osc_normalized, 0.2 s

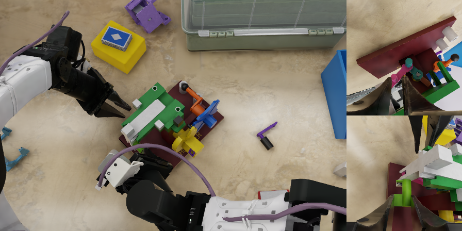R 218 83 81, 78 51 -38, 63 -61 48, 26. L 330 128 74, 4 -55 -83, 65 -62 44, 19. Camera 1 1 849, 38 1 -93, 0 -100 -1

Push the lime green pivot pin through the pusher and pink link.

[-0.013, 0.014, -0.006, -0.207, -0.209, 0.005, 0.99, -0.002, 0.000, 0.000, -0.004, 0.001, 0.007, 0.58]
